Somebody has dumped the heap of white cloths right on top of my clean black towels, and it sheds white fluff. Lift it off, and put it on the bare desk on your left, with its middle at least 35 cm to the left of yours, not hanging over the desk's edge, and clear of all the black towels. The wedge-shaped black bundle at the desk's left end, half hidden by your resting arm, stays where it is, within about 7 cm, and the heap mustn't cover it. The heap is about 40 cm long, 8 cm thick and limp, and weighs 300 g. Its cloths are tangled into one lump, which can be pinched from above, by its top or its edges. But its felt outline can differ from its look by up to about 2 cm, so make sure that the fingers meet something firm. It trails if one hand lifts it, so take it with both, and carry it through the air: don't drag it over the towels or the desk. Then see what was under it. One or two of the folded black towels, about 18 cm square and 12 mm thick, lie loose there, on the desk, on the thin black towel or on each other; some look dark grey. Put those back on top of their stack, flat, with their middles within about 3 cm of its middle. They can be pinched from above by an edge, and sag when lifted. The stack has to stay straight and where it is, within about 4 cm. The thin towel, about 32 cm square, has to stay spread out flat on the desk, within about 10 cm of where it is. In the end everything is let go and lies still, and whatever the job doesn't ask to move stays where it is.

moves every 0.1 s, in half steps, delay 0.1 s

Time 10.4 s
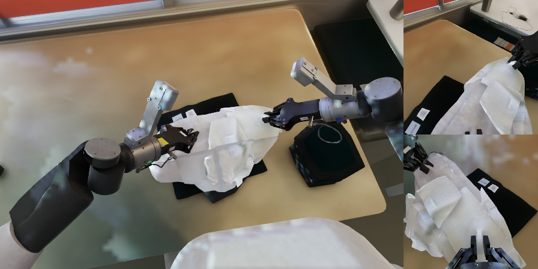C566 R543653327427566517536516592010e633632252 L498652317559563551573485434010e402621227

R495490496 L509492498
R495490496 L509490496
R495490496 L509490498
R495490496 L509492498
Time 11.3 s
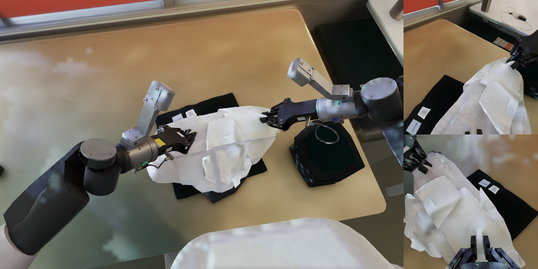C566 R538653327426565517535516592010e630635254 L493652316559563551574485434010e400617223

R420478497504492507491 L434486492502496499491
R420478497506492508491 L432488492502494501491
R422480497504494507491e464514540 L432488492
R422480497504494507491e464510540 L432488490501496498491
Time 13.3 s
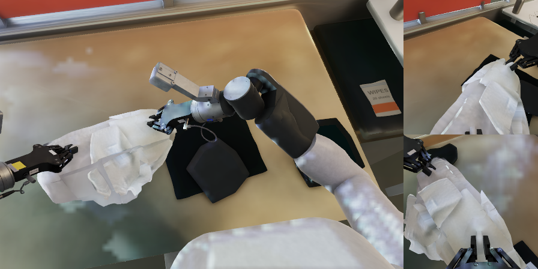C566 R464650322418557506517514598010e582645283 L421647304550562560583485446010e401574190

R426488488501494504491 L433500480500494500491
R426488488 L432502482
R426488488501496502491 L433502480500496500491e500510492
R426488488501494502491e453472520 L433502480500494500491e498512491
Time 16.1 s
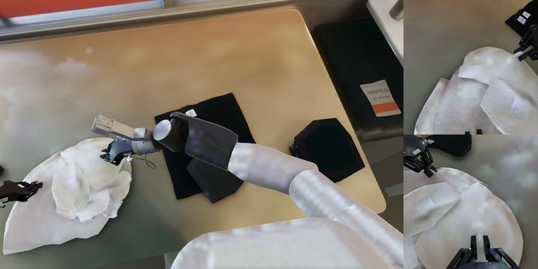C566 R425689313416555499508514599010e554641284 L383687292539580545589480459010e395594201

R503500511502500499530 L505500504500500500530
R503498511501500498523 L505498504500502500523
R502496509500500500506 L503498503502500501506
R500496506 L503496505
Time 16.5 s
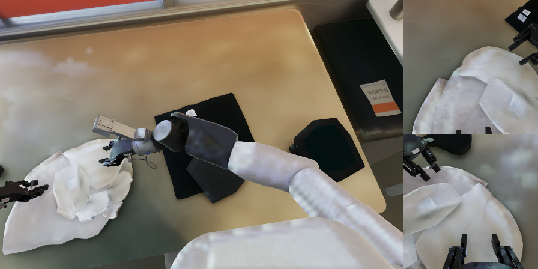C566 R425690314417555499508514599038e554640285 L383688292539581545589480458038e395594201

R501496504
R501498504
R501498504
hold
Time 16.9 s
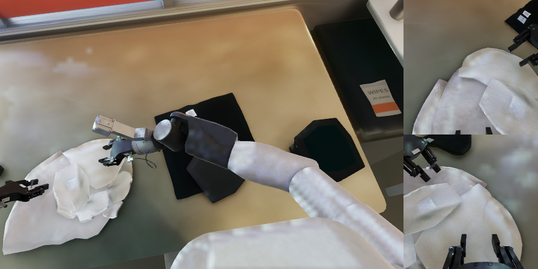C566 R425690314417555499508514599038e554640285 L384688292539580545589480459038e395594201

hold
hold
hold
hold
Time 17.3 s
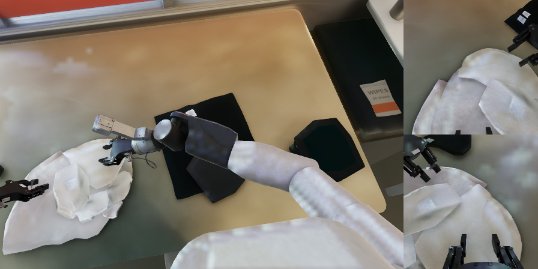C566 R425690314417555499508514599038e554640285 L384688292539580545589480458038e395594201

hold
hold
hold
hold
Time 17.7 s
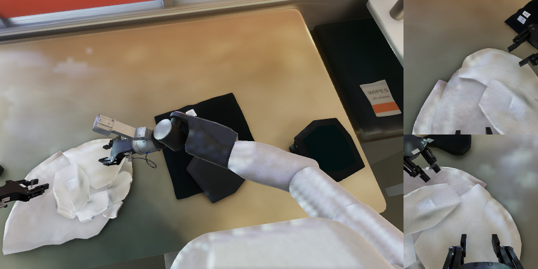C566 R425690314417555499508514599038e554640285 L384688292539580545589481458038e396593201

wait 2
R527460493 L496454482500502500500
R555422488501498498500 L493408465
R576418496503490497500 L504396476508516502500
R586432505505486495500 L528406495514528504500
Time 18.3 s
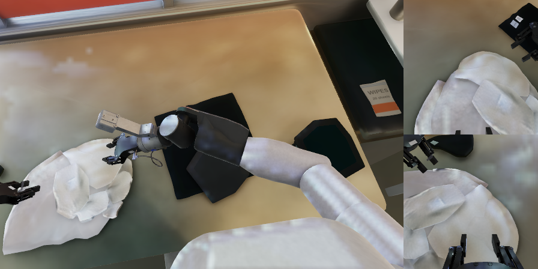C566 R434679312418557495504514599038e564638288 L384673288541579545587481454038e397586197

R583458516506486491511 L538438512514528502500
R574478518506484491511 L535460518515524500500
R569488519506484491507 L538474521513522499500
R571500521507484489500 L541476524513522499500
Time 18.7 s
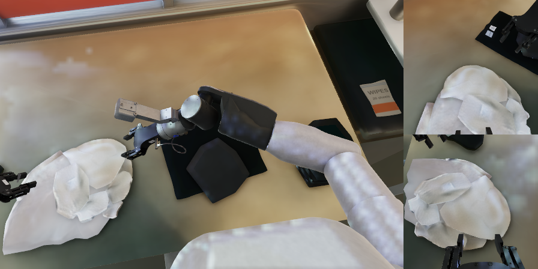C566 R450672315422561488494511599048e577632294 L391663290549575545577488437038e397583195

R570506523507484489500 L547476527513524497500
R570510523507484489500e533478509 L549478526513524497500
R570518523507486489500e532482505 L554476531514522495500
R566522522505488489500 L557476534514522493500
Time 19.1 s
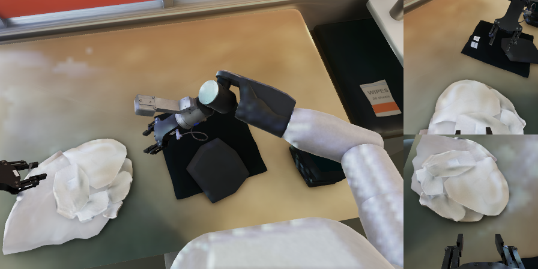C566 R464674319428567481482508598049e584626296 L401659295557570543565493424038e397587197

R569526521506488487500 L559478535516522494500
R567528520507488489500 L552482531514516495500
R567532520507488489500 L547486525509514496500
R567534520507488489500 L541488524509512496500
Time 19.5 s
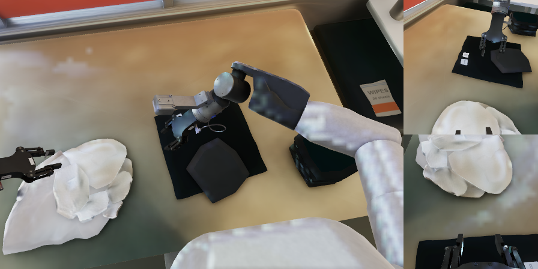C566 R478679322435573477473506596049e590622297 L411655302564564542555498417038e396591200

R565532520507488489500 L525492515505508497500
R566536518507490489500 L509498505
R564536517507490489500e521500493
R566538516507490489500e521502493
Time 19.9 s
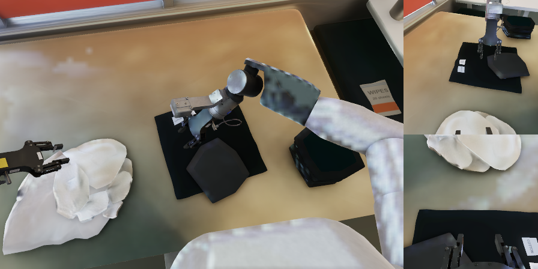C566 R492685326443578476465503593049e594620297 L415654303567562541552500415038e395593201

R556534513506490493500
R549532511504492493500
R541528509504494493500
R524516504503496497500
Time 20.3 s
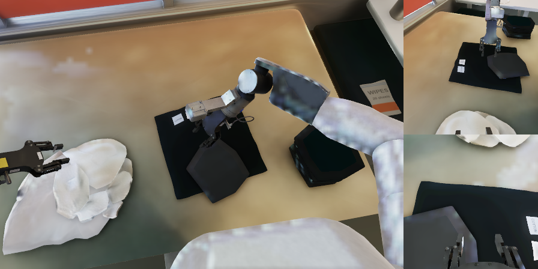C566 R500690328447581476459501591049e597620296 L415654303567562541552500415038e395593201

R520514503503498497500
R520516503503496497500
R520516503e503486503
R518512503501498496500e503484505
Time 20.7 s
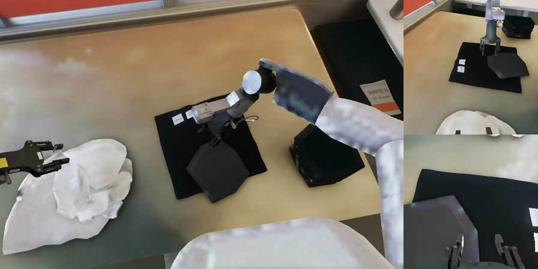C566 R505693329449582475457500590049e598619296 L415654303567562541552500415038e395593201

R517510505504498495500
R514508504
R514510502502496499500
R514512502
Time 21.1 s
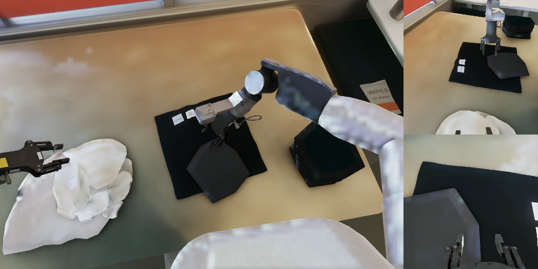C566 R507694330450583476455499589049e599617296 L415654303567563541552500415038e395593201

R512510501
R506508500e499490504
R502506499e496490505
hold
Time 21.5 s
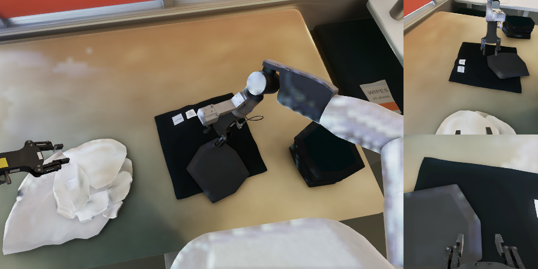C566 R509695330451584476455499589049e599617296 L415654303567563541552500415038e395593201

hold
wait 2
R497506497
R495510495
R494512492
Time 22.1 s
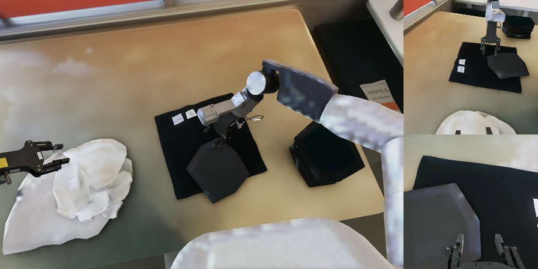C566 R508696330451584476455499589049e599616297 L415654303567563541552500415038e395593201

R494514492
R494514492
R493514494
R493514494e491496504
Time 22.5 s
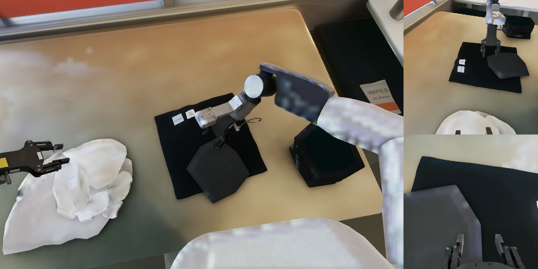C566 R507698330451584476455499589049e598617297 L415654303567563541552500415038e395593201

R495514495e493496504
R497510497
R495510496
R495512495
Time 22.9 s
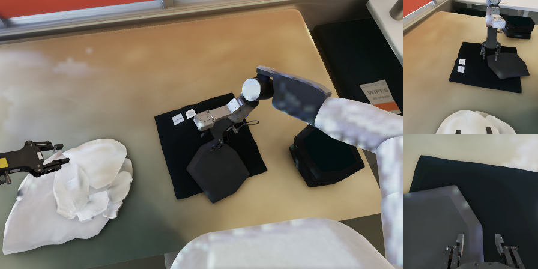C566 R506700329451584477455499589049e597617297 L415654303567563541552500415038e395593201

R497514495
R499516498
R499516498
R499516496
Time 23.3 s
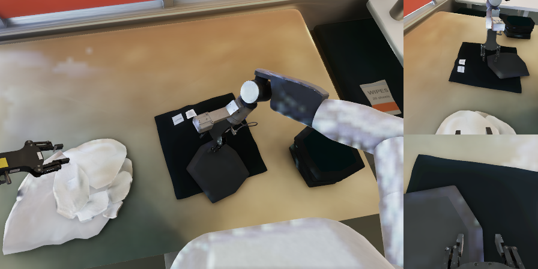C566 R506703328451584476455499589049e596618297 L415654303567563541552500415038e395593201

R499516496
R501516498
R501516498
R501518498
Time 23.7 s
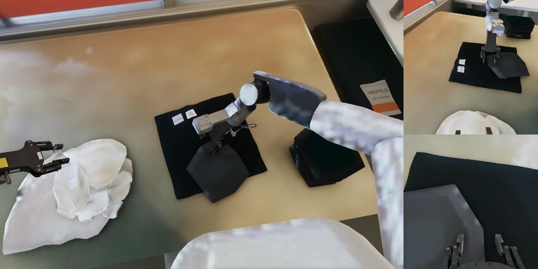C566 R505705328450584476455499589049e595619297 L415654303567563541552500415038e395593201

R500500500
R500500500
hold
hold
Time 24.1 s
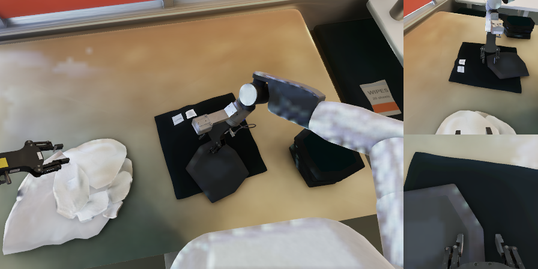C566 R505705328451584476455499589049e595620297 L415654303567563541552500415038e395593201

R502502501500500500460
R502502501500500500460
R502502501500500500464
R501502498500500500482
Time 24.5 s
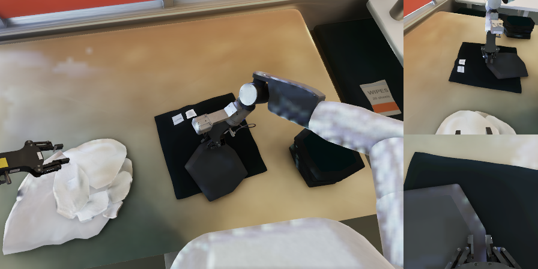C566 R505705329451584476455499589011e595620297 L415654303567563541552500415038e395593201

R501500498499500502490
R501500498499500502491
R500500500500500500491
hold
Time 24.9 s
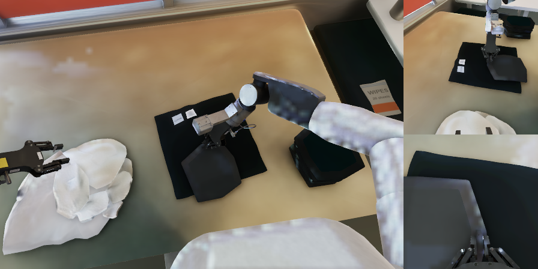C566 R505706328450584476455499589010e595620297 L415654303567563541552500415038e395593201

hold
hold
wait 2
R506452487499500502491
R511404476499500504491
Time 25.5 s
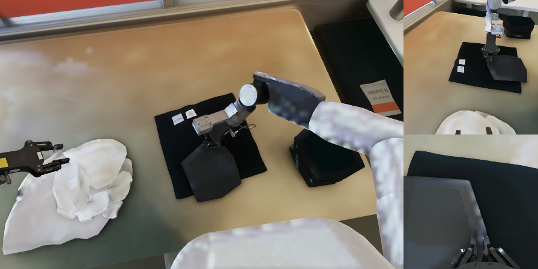C566 R505703326451583475455500589010e598618296 L415654303567563541552500415038e395593201

R516380473500502506491
R519384468501504504491
R526390457499508504491
R525390453501510504491
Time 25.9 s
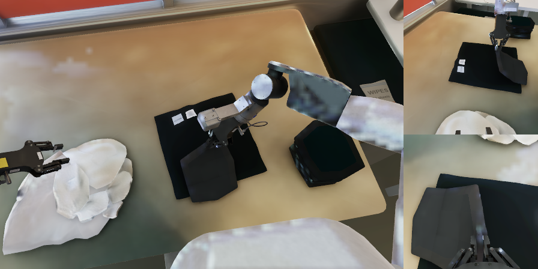C566 R509680319447582476458500591009e610610292 L415654303567563541552500415038e395593201

R535398449501512504491
R539402446501514504491e572482447
R556416453501516502491e576484434
R566428456501516504491
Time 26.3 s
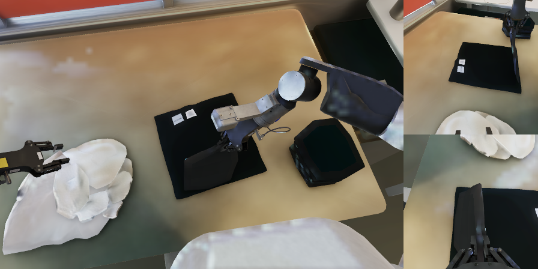C566 R517661308443580482468499595009e624605284 L415654303567563541552500415038e395593201

R546462477501510502491
R516490496
hold
hold
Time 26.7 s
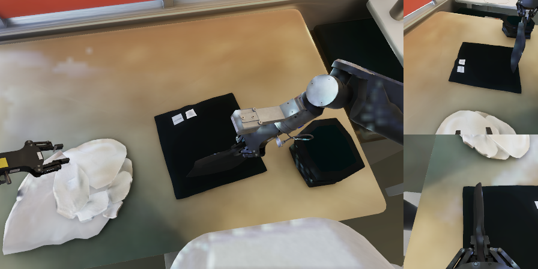C566 R523656305442580484472499596009e631603277 L415654303567563541552500415038e395593201

hold
hold
hold
hold
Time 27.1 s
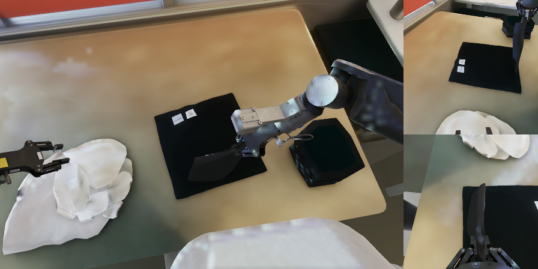C566 R523656305442580484472499596009e631603277 L415654303567563541552500415038e395593201

hold
hold
hold
hold
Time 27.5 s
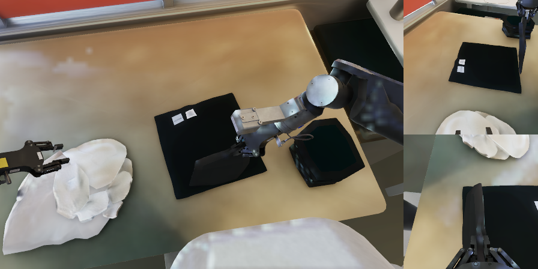C566 R523656305442580484472498596009e631603277 L415654303567563541552500415038e395593201

hold
hold
hold
hold
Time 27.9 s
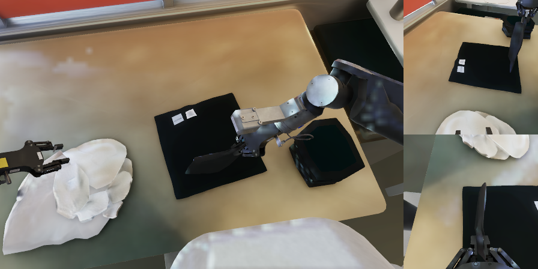C566 R523656305442580484472498596009e631603277 L415654303567563541552500415038e395593201

hold
hold
hold
hold
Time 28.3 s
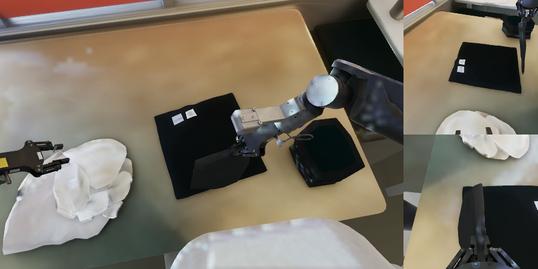C566 R523656305442580484472498596009e631603277 L415654303567563541552500415038e395593201

hold
hold
hold
hold
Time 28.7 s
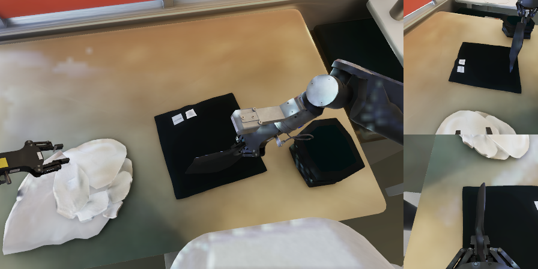C566 R523656305442580484472498596009e631603277 L415654303567563541552500415038e395593201

hold
hold
hold
hold
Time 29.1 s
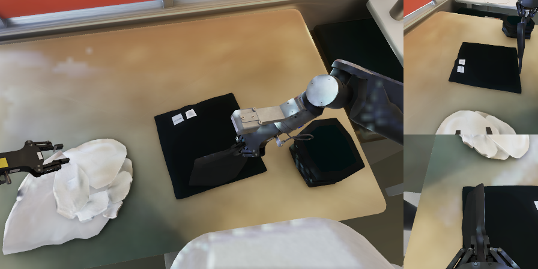C566 R523656305442580484472498596009e631603277 L415654303567563541552500415038e395593201

hold
hold
hold
hold
